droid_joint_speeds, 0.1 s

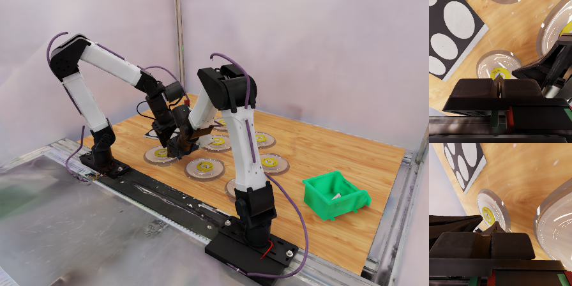R joints 66 114 58 12 6 82, 178 148 23, 37 61 -70, -16 -70 -70, 0. L joints -31 73 38 -35 -1 -3, 194 189 48, 29 -16 -94, -46 -89 1, 0. Camera -532 -560 621, 71 51 -49, 59 -81 0

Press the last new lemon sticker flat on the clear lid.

[0.00, 0.01, 0.00, -0.06, 0.00, 0.00, 1.00, 0.04, 0.19, 0.03, 0.02, 0.00, 0.01, 1.00]
